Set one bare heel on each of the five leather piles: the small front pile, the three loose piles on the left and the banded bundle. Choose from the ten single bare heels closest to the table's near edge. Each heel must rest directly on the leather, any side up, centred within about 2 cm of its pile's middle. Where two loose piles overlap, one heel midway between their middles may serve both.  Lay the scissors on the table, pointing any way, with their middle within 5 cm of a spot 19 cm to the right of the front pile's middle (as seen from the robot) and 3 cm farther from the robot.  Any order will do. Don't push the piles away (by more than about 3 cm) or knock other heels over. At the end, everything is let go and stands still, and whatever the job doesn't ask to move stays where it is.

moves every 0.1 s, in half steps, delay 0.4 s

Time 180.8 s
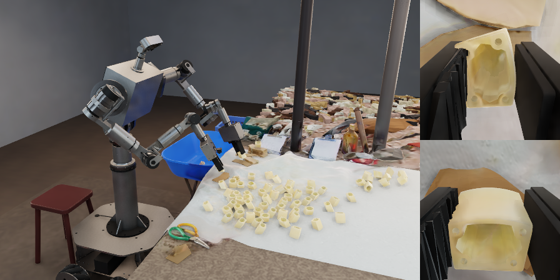C520 R513700694550586500501500400034e426666653 L542700743543589488559462429023e505661817

R500504500500500500514 L500504502500498498516
R498502500500500500508 L498504502500500500507
L495502503
L497502504
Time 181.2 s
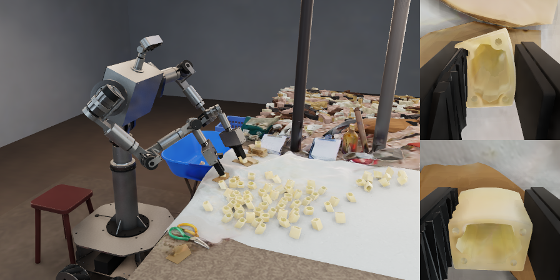C520 R514706693550586500500500400037e425667653 L543706741544589489560461430028e504662817

hold
hold
hold
R493484503
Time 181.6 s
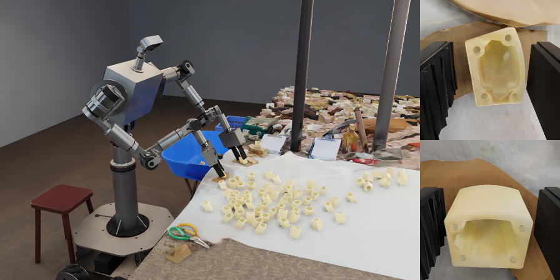C520 R514707693550587500500500400049e425667652 L543707742545589489560461430040e503663817

R487470506
R475440505 L494486501
R465416501 L485470503
R467434461502508500500 L469442500
R467458420504516503500 L457420500
R472480393502518502500 L451432460504514499500
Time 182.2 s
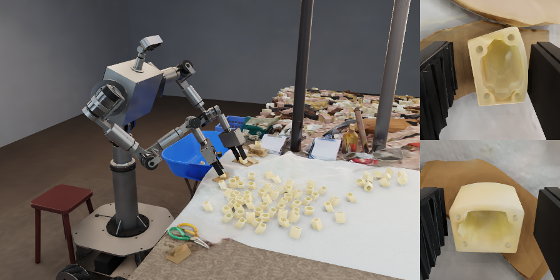C520 R512702693550587500500500400049e425667652 L542706742545589489560461430040e503663817

R475496377502520502500 L448452423507528497500
R474504371501522504505 L451474397509534498504e488486402
R476504371501520504505 L456492381511534498500e481482399
R476502373501520504500 L452500377511534498505
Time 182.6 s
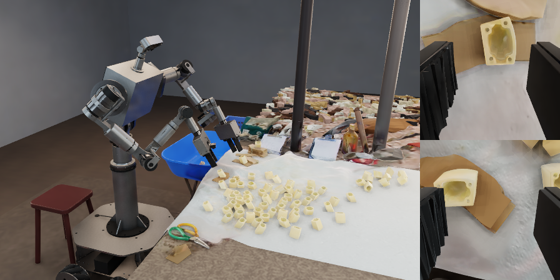C520 R504689683549587498492501400049e424668650 L535694742545589490559462428040e504662811

R476502373501522504500 L457498384513534496500
R476502373501522504500 L457498384513534494500
R476502371501520504500 L456496379511536496500
R476500373501520504506 L458496380511536496505
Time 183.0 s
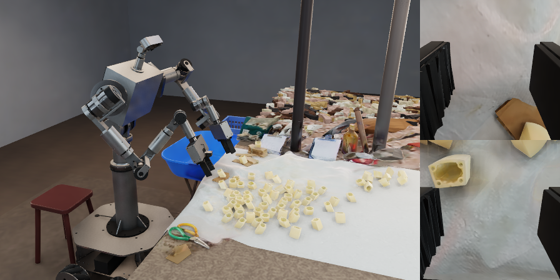C520 R499689655545589491477502403053e421672638 L525690720543589486539467414045e503658791

R474500371501522504506 L456496381511534496505
R474502373501522504500 L462502391511532496500
R474502373501522504500 L469508396509532496500
R474500371501520504500 L486516436507524497500e482452458
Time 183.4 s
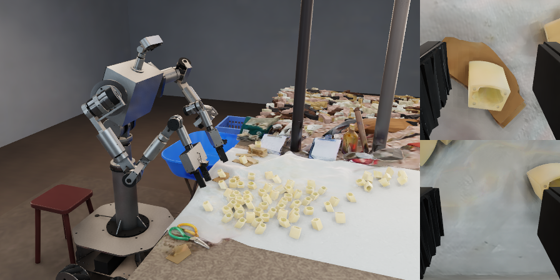C520 R493690628540590486462502408055e418674625 L516690694541590483513476404049e499648772

R473500375501520504500 L501524472507516497500e499470484
R472502370501522504506e481484429 L510516490504508499500
R474502373501520504506e483480431
R476508381501520504500
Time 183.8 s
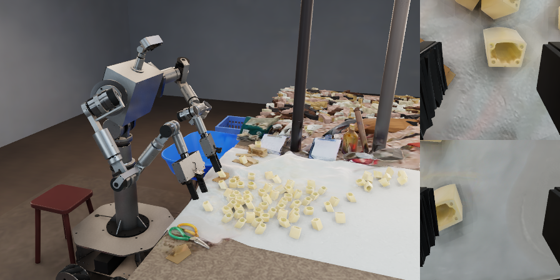C520 R488690600535592481448502415059e414673612 L508692671538590480488483402052e491637756

R480514390501520504500
R491522431502514502500 Le516482499
R501528465502510502500 Le518478499
R502518488 L504498501
